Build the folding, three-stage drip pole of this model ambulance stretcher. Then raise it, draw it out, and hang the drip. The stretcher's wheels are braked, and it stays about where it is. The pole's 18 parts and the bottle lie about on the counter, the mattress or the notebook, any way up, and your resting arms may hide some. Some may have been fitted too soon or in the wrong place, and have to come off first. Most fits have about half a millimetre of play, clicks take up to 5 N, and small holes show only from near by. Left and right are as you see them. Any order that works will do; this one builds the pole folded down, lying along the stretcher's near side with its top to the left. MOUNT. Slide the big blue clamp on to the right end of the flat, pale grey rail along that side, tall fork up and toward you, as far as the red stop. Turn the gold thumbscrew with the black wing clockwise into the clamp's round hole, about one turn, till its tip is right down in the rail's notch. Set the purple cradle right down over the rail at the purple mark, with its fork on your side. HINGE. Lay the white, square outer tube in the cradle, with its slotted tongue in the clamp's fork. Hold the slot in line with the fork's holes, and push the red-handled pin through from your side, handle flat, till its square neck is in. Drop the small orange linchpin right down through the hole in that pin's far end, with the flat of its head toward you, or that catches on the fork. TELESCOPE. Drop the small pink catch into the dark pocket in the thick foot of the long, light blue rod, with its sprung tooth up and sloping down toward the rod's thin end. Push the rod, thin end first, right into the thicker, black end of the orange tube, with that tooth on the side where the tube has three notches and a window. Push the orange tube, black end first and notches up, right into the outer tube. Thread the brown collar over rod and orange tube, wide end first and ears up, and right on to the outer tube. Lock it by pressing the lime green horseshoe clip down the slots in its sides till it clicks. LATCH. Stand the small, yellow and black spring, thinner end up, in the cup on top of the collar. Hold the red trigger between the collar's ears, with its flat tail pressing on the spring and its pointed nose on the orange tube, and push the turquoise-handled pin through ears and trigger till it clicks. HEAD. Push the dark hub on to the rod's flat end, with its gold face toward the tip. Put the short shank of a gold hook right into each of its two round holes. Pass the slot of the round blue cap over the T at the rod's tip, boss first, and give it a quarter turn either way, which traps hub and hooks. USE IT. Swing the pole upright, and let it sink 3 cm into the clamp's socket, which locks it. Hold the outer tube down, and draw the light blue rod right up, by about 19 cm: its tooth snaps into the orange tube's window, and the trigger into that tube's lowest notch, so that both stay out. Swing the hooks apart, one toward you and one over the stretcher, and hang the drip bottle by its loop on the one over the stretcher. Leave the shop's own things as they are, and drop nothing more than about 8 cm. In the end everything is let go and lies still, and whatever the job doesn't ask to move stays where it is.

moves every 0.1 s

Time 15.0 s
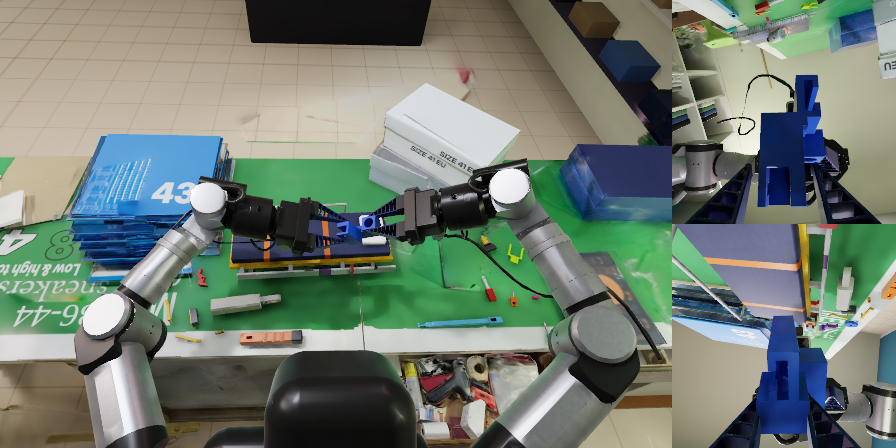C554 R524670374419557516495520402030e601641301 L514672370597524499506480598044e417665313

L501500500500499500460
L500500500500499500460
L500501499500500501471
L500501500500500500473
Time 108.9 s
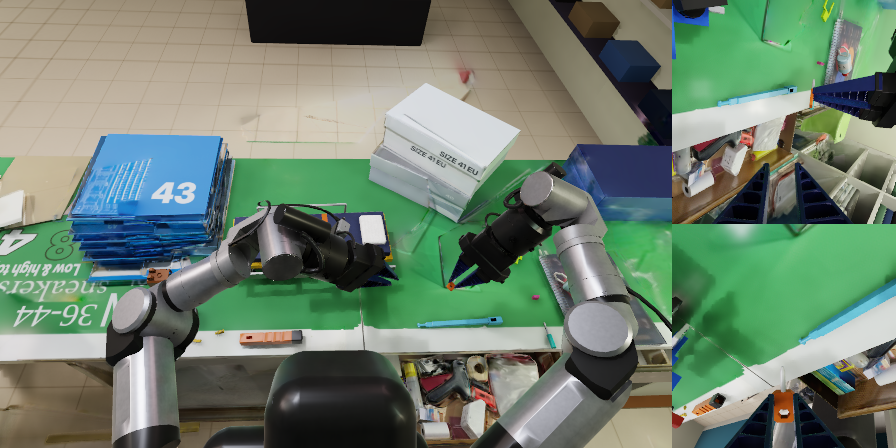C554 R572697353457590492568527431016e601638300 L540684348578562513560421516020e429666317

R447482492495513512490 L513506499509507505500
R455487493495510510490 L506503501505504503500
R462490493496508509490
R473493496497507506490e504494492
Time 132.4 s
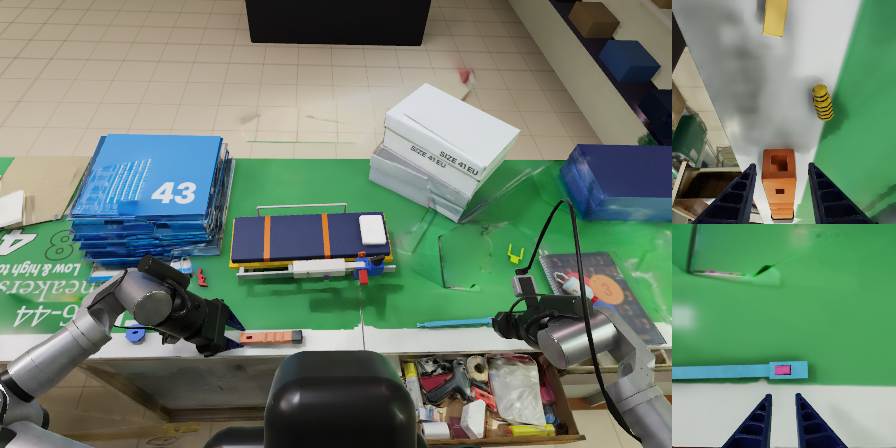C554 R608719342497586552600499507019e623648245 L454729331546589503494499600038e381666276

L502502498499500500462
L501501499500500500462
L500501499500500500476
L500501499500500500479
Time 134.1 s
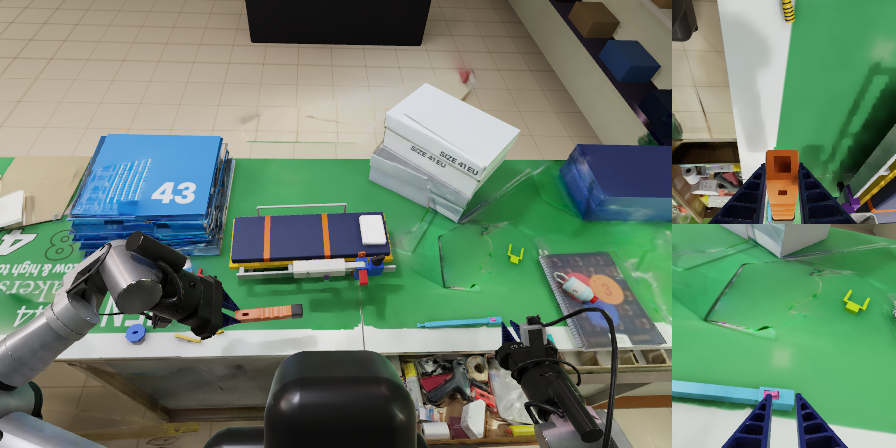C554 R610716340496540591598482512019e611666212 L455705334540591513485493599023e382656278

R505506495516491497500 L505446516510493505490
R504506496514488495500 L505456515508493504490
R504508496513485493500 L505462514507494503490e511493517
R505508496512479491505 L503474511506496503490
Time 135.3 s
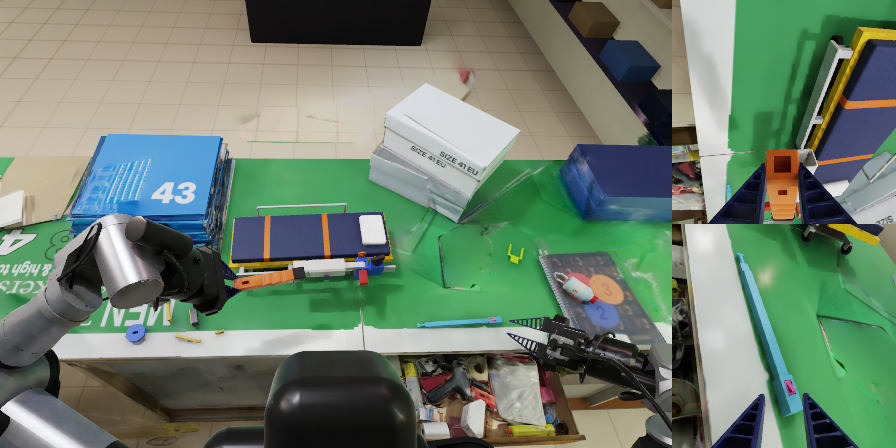C554 R611719338427550546520451585028e622647262 L457683342529590531474476593023e388649285

R505498509482487475500 Le500493497
R503500510479491474500
R501504509477495474500e465453551
R501505510477497474500
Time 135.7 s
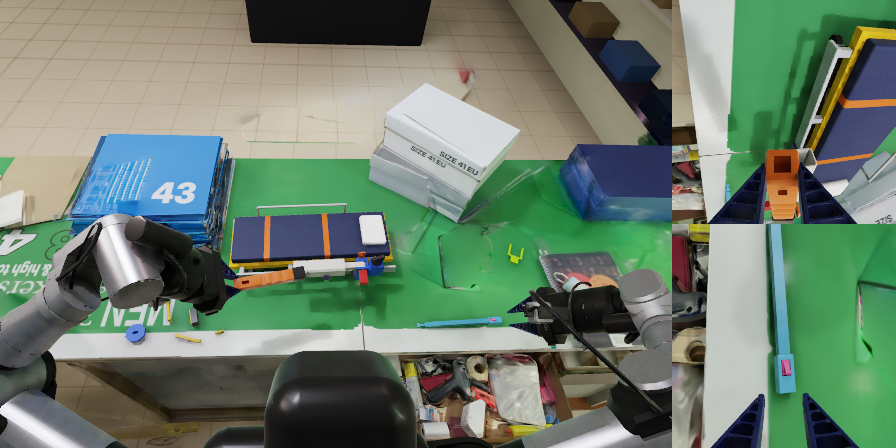C554 R613719342445581522497472596028e614633276 L457682342529590531474476593023e388648285

R503507509478498475500
R503507507483499481500
R503504507488500487500
R504503502494501493500
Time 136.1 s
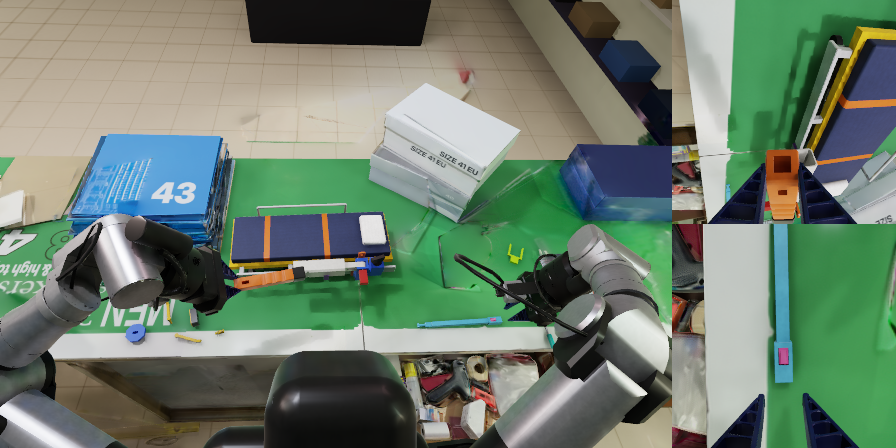C554 R613721346470595499492499600028e599626294 L457682342529590531474476593023e388648284

R502501501
R501500498
R501500499
R502501499
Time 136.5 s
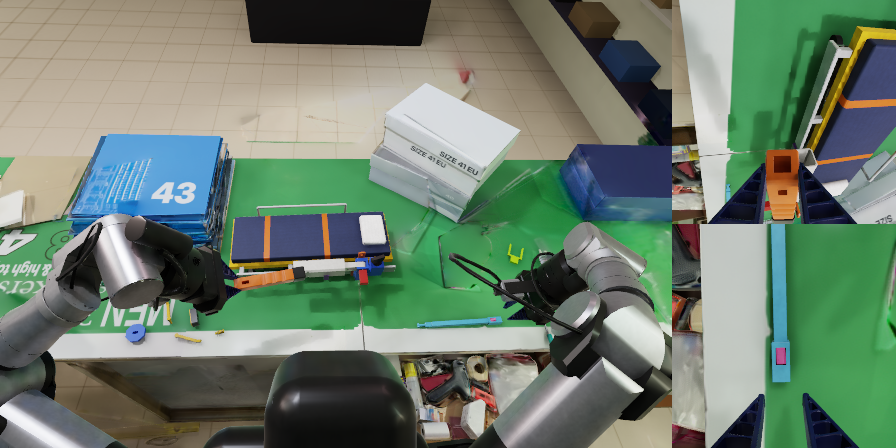C554 R613721346471596499492499600028e598626295 L457682342529590531474476593023e388648284

R502501499
hold
hold
R500504500
R498507499
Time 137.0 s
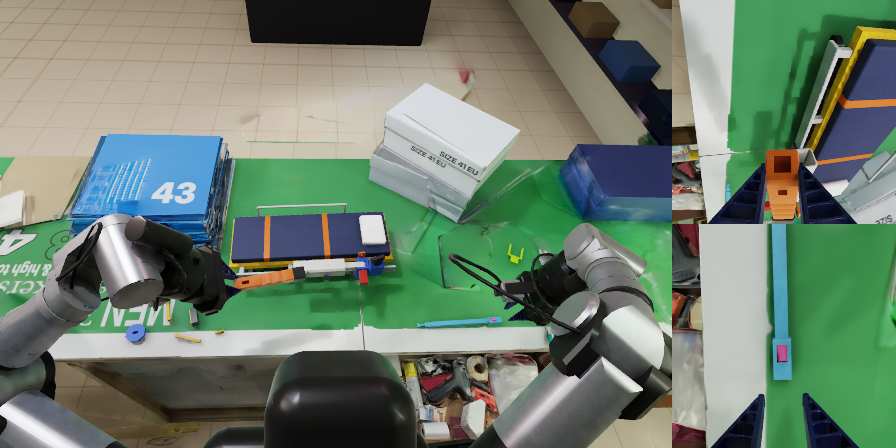C554 R614722346472596498493500600028e598626295 L457682342529590531474476593023e388648284

R497508499
R496508500
R497507500
R496506500
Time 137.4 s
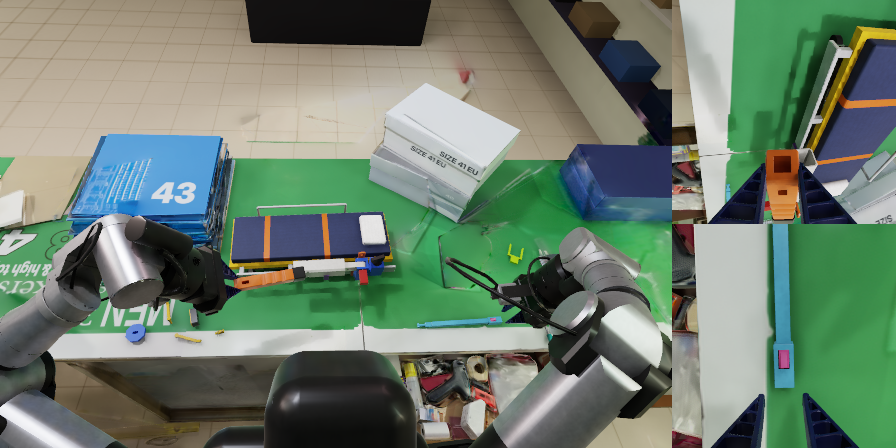C554 R613725346472596498493500600028e598627296 L457682342529590531474476593023e388648284

R496506500
R497506500
R497504500500500501500
R497504501
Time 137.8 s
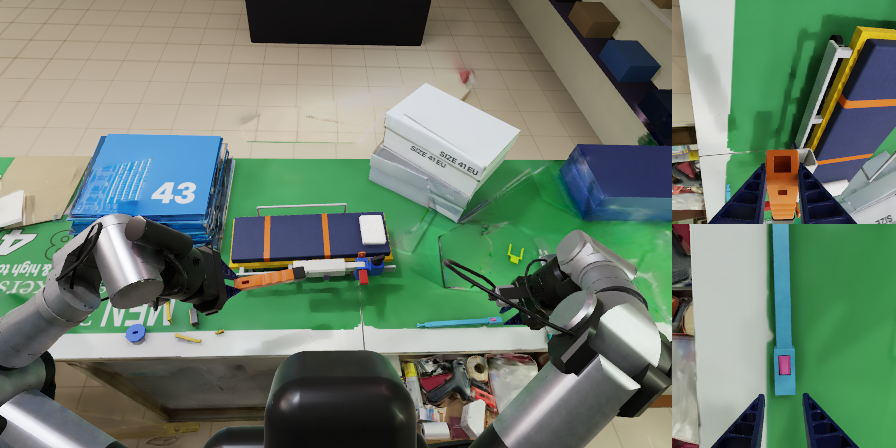C554 R613727346472596498493500600028e598627296 L457682342529590531474476593023e388648284

R497504501
R497505500
R496505500
R497505500
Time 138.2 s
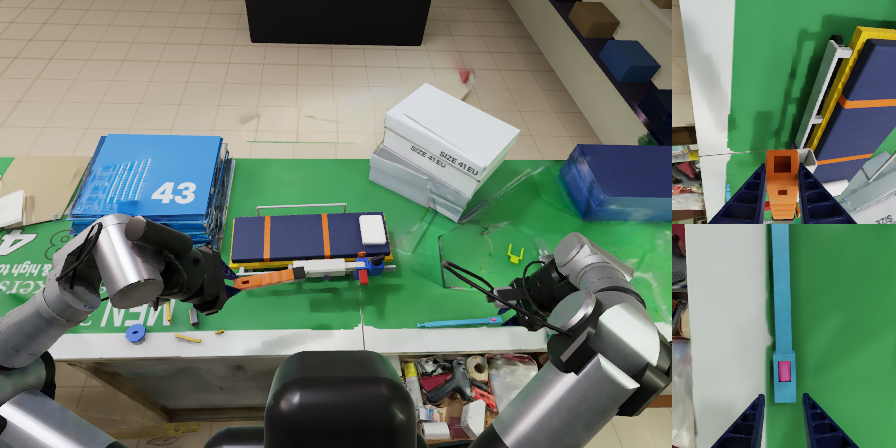C554 R612728345471596498493500600028e598628296 L457682342529590531474476593023e388648284

R497504501
R497504501
R496505500
R497504500
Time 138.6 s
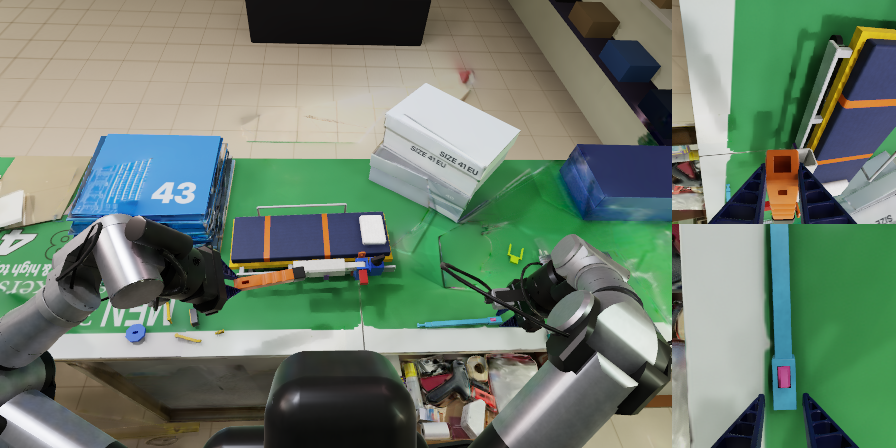C554 R612730345471596498494500600028e598628297 L457682342529590531474476593023e388648284

R497502500500499501472
R498501501500499501472
R498500501500500500485
R499500501500500500486
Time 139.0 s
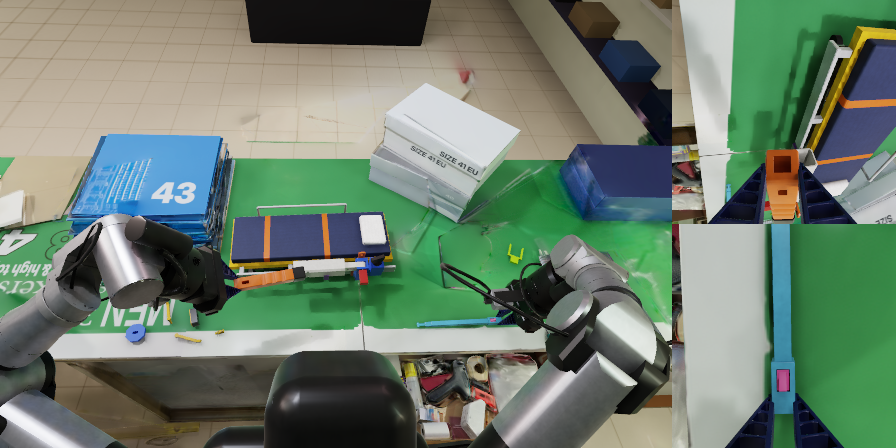C554 R611731346471596498493500600015e598629297 L457682342529590531474476593023e388648284

R499500500500500500486
R499500500500500500487
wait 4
R500486500
R499473500
R490459506503498501490
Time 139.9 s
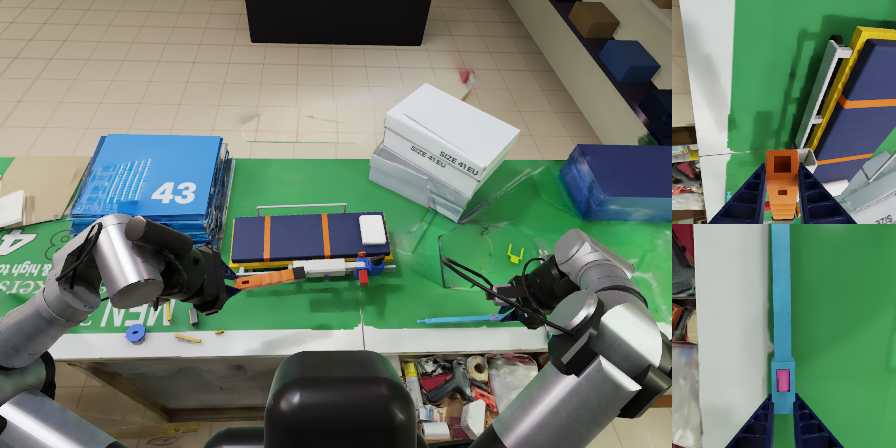C554 R610726345471596498493500600015e597626296 L457682342529590531474476593023e388648284

R482451509505497502490
R471449514505497503490
R466452517505496503490
R458457522506495504490
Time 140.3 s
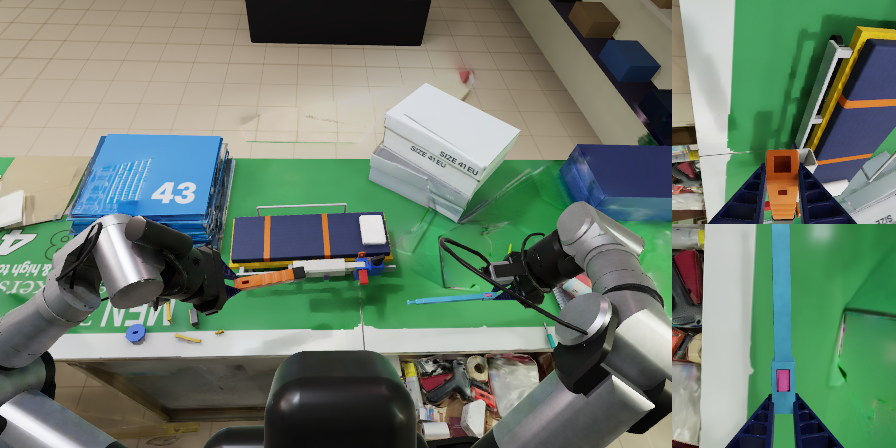C554 R598704352467594503488492599015e592617291 L457682342529590531474476593023e388648284

R453462524506496504490
R448470524505496503490
R445476524505495503490
R441484522505494503490
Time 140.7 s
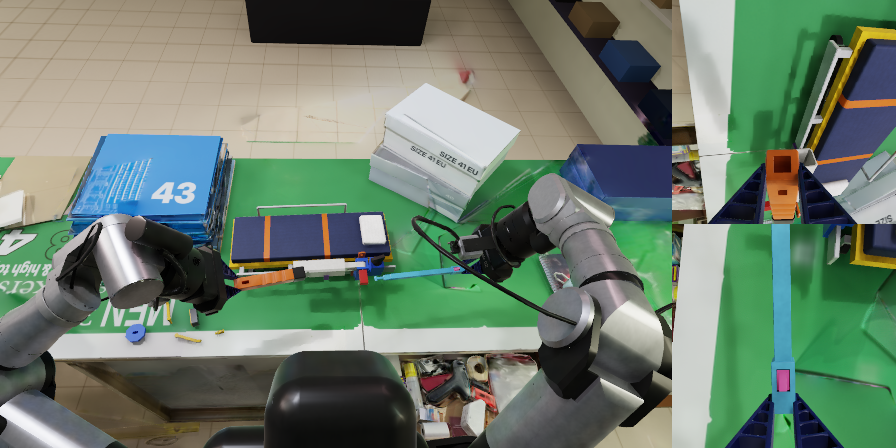C554 R577692361462592508483484597015e584612292 L457682342529590531474476593023e388648284

R440489520504495503490
R441494515503495503490
R443498511503495502490
R451502505502496502490
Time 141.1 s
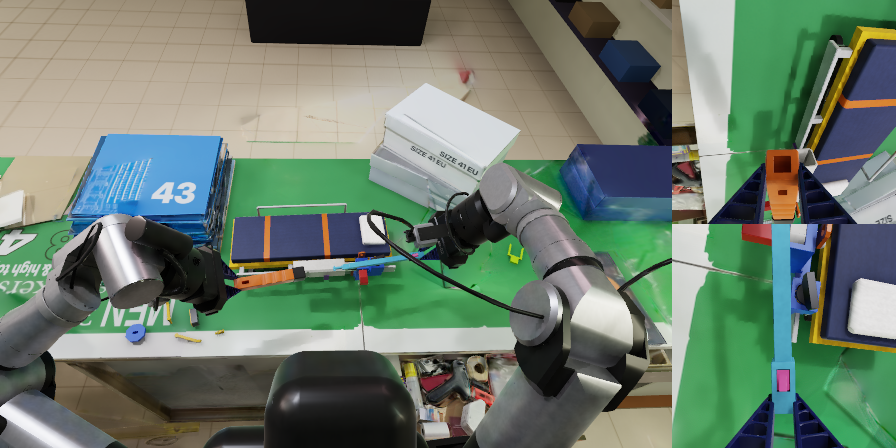C554 R553690367458590510477479595015e576610294 L457682342529590531474476593023e388648284

R457502502502496502490
R470501499501497501490
R477500496
R488499497e503499497
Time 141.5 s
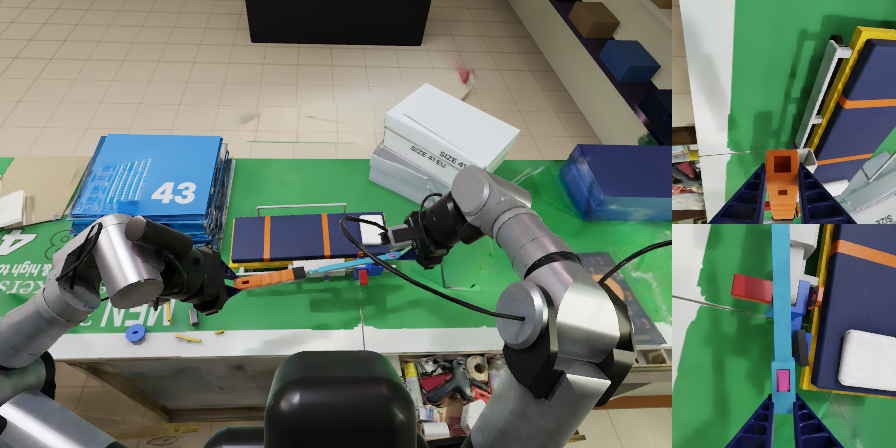C554 R543691367457590510475477594015e571608294 L457682342529590531474476593023e388648284

R495499499e506500498
hold
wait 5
R498500499
R495499497
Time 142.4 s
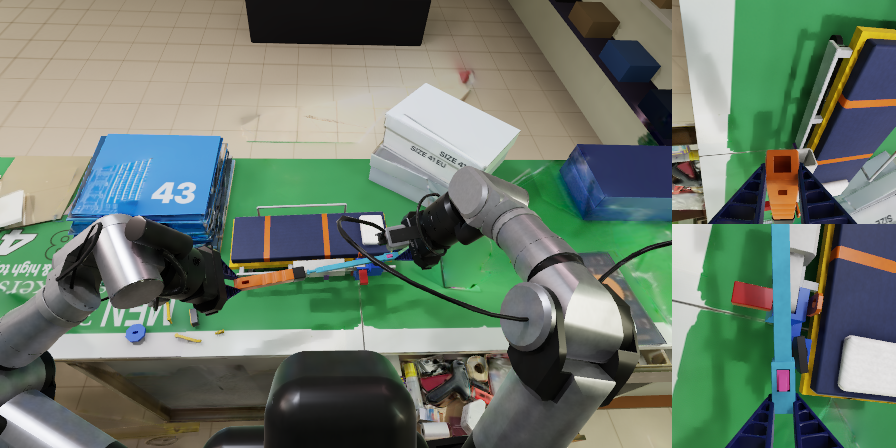C554 R541691367457590510474477594015e573608294 L457682342529590531474476593023e388648284

R496499498
R498499499
R496500499
R493500499
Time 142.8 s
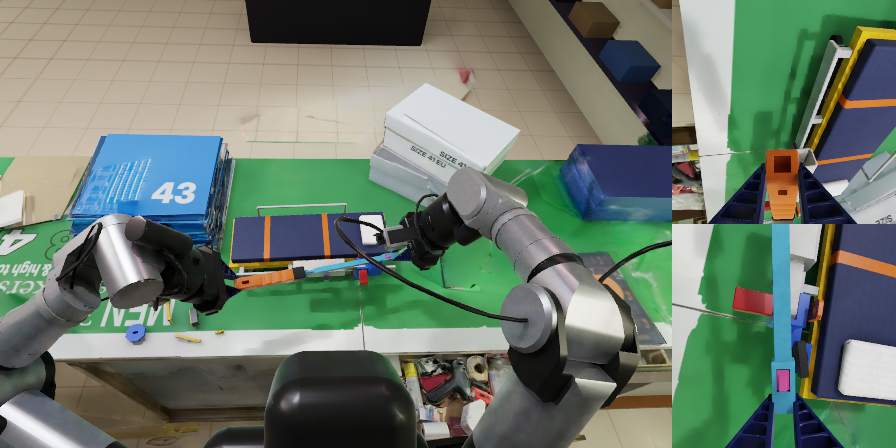C554 R540690366457590510475477594015e572608294 L457682342529590531474476593023e388648284

R485499497e501499498
R478498494e500497496
R473497492
R473497491
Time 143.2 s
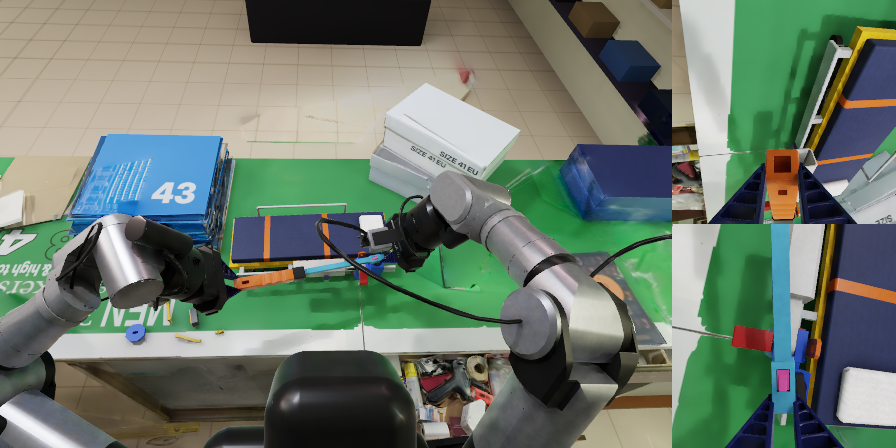C554 R531690364457590510475477594015e571607293 L457682342529590531474476593023e388648284

R473497491
R473497491
R473497492e495497498
R473497492e496498499
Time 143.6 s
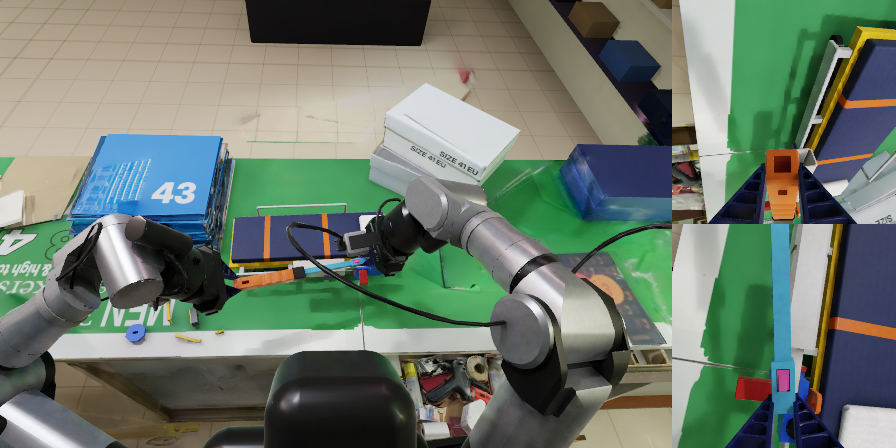C554 R521688361457590510475477594015e567605291 L457682342529590531474476593023e388648284

R476498493
R481499494
R486499495
R489499496e503501501
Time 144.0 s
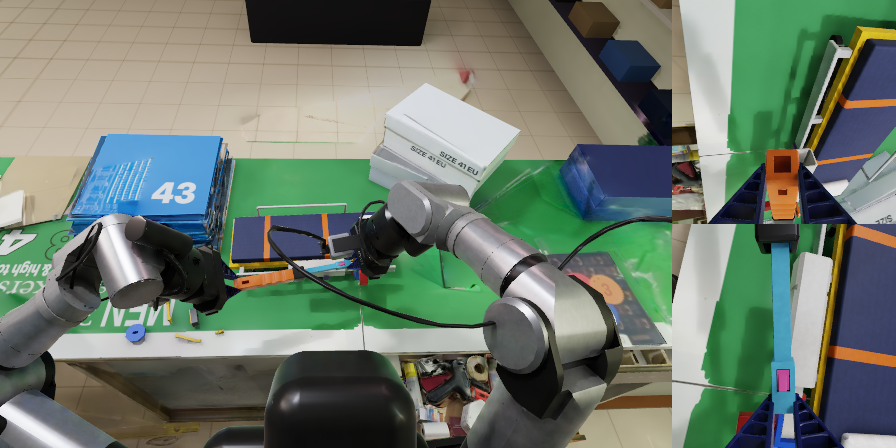C554 R514688359457590510475477594015e565604291 L457682342529590531474476593023e388648284

R494500497e505502501
R497500498
hold
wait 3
R495499499
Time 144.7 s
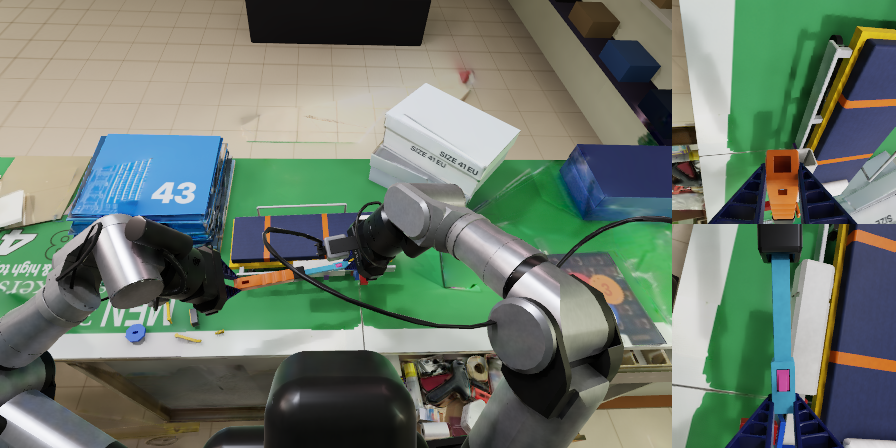C554 R512688358457590510474477594015e565604291 L457682342529590531474476593023e388648284

R489499497
R485499496
R485499495
R486499495e502501502
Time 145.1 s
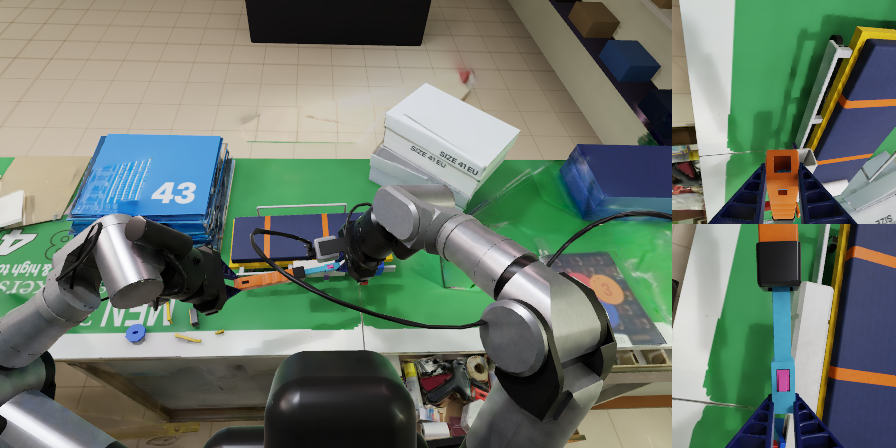C554 R507687357457590510475477594015e563604291 L457682342529590531474476593023e388648284

R486499495e504502502
R485498495
R486499496
R488499497
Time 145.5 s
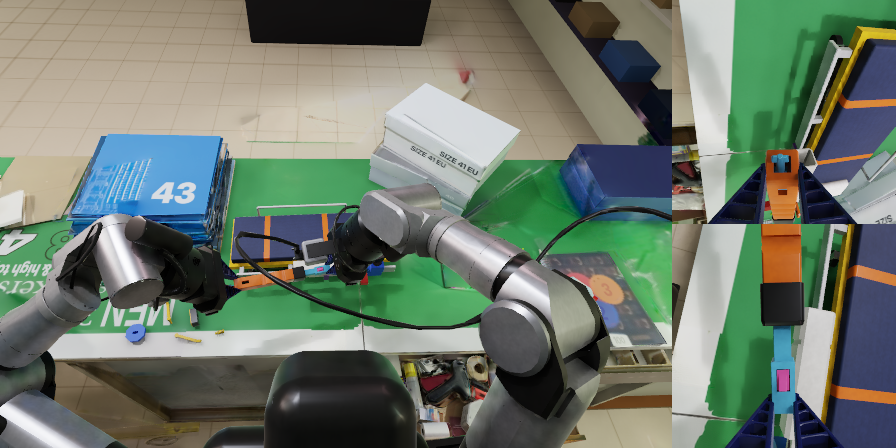C554 R502687355457590510475477594015e563604292 L457682342529590531474476593023e388648284

R490499497e502501502
R490499497e504502502
R491499497
R495499499
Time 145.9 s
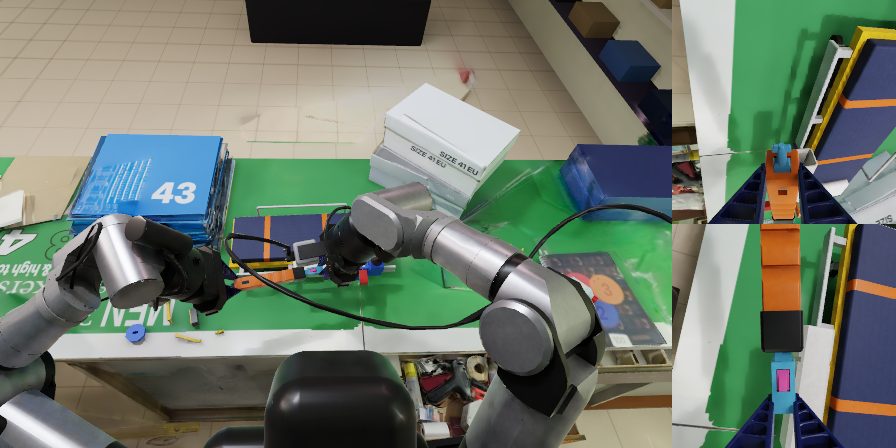C554 R499686354456589510475477594015e563605293 L457682342529590531474476593023e388648284

hold
hold
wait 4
R498501499500501501490
R497502498500501502490
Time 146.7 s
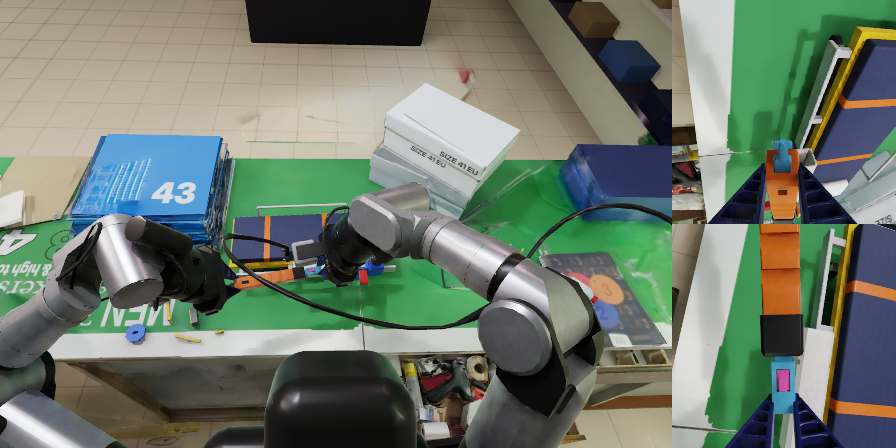C554 R498687354456589510475477594015e562605293 L457682342529590531473476593023e388648284

R498502498
hold
Re506502502
R498499500e506503503
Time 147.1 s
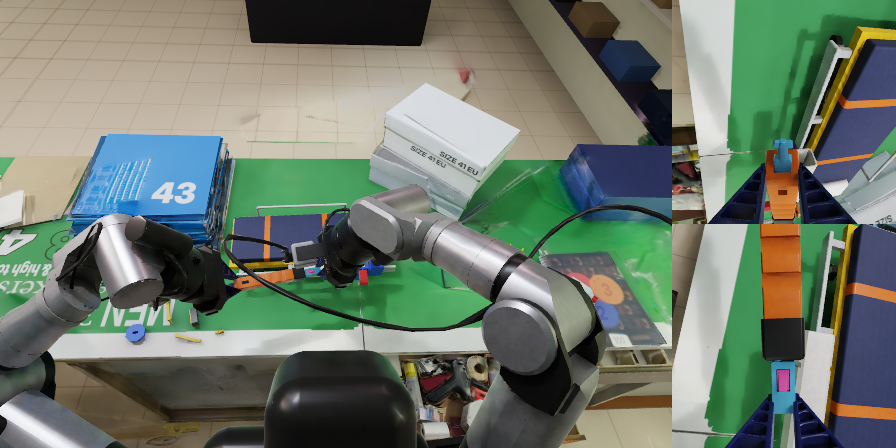C554 R497687354455589511476477594015e563605293 L457682342529590531474476593023e388648284

R496500499
R496499500
R497499500
hold
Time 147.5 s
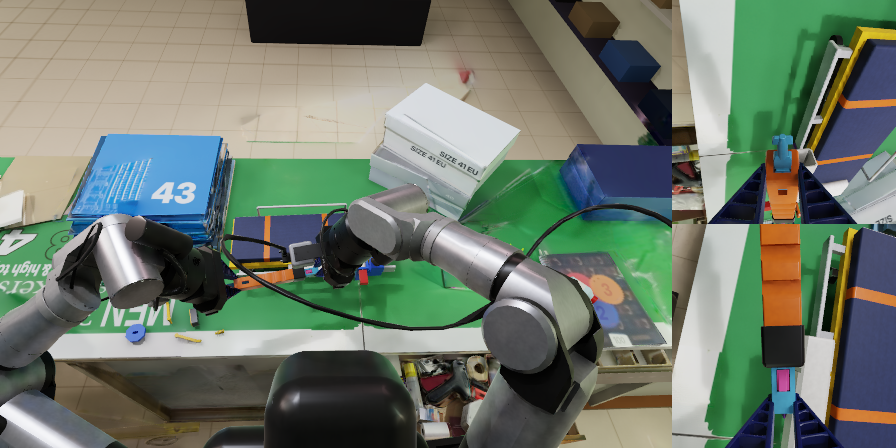C554 R496687353455589510475477594015e563606293 L457682342529590531474476593023e388648284

hold
R500499500
R498499500e507504503
R496499499e506504504
R495499499
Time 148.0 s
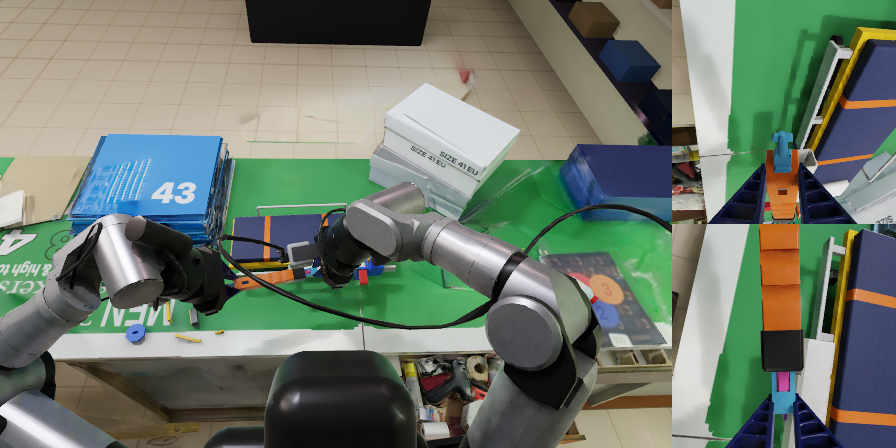C554 R495687353455589510476477594015e564607294 L457682342529590531474476594023e388648284

R498499499
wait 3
R498500500
R496499499
R495499499
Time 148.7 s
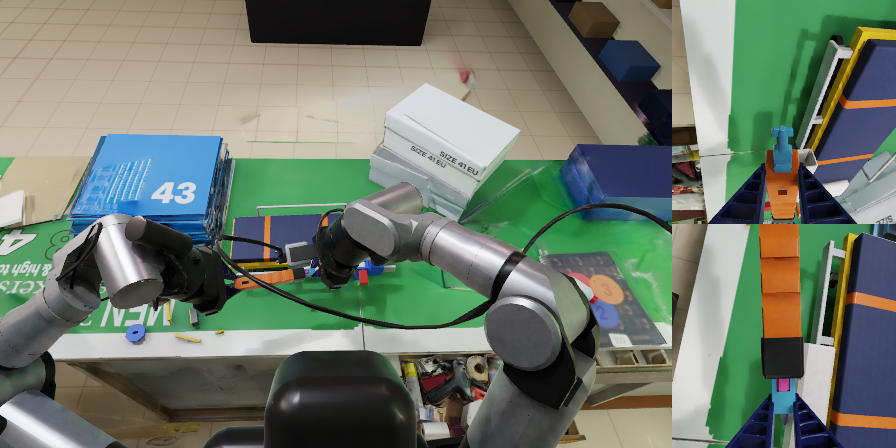C554 R495687353455589510476477594015e564607295 L457682342529590531474476594023e388648284

R495499499
R495499499e503503503
R495499498e504503504
R495499498
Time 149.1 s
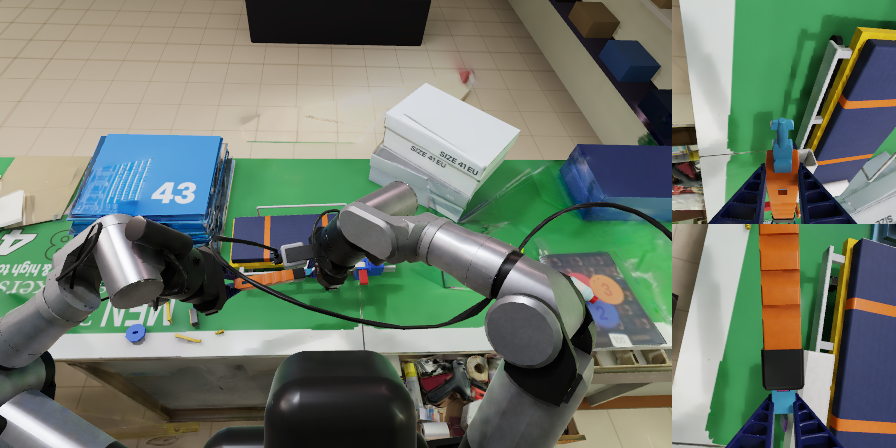C554 R493686353456589511476477594015e564607295 L457682342529590531474476593023e388648284

R495499499
R497499499
R498499499
hold
